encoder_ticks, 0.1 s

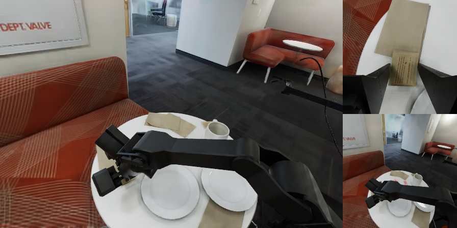R joints 18 146 121 -38 13 24, 575 147 37, 49 -8 -87, -16 -99 0, 47. Camera 295 318 522, 48 -64 -60, -74 -66 11
2254,3712,3426,1614,2198,2322,47

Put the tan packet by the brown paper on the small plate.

2254,3704,3412,1619,2198,2329,42
